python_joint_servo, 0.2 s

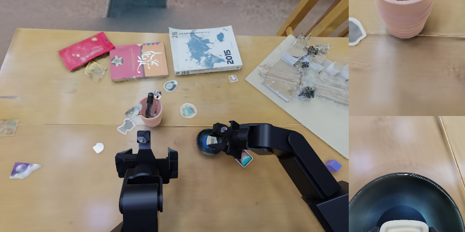R joints -25 18 31 -76 -28 51 51, 426 -47 44, 16 62 -77, 97 -26 0, 33. L joints 12 -25 -46 117 6 50 -76, 380 152 131, 64 0 -77, 0 -100 0, 99. Camera 303 104 617, 35 -4 -94, -4 -100 3
right.servo_j([-0.437, 0.313, 0.545, -1.334, -0.489, 0.887, 0.898])
right.gripper.move(0.033)
left.servo_j([0.215, -0.428, -0.795, 2.044, 0.109, 0.874, -1.333])
left.gripper.move(0.099)

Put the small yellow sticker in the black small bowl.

right.servo_j([-0.437, 0.311, 0.549, -1.331, -0.486, 0.885, 0.900])
right.gripper.move(0.028)
left.gripper.move(0.100)
